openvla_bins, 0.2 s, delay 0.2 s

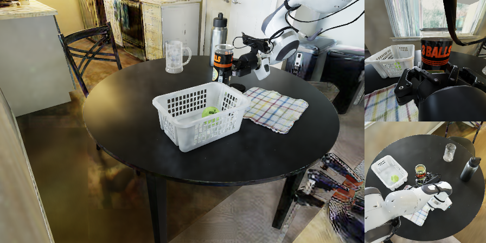R 155 -207 921, -91 33 -26, -40 -51 76, 85. Camera 461, 0 -83 -56

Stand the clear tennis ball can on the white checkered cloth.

128 128 129 129 129 127 90
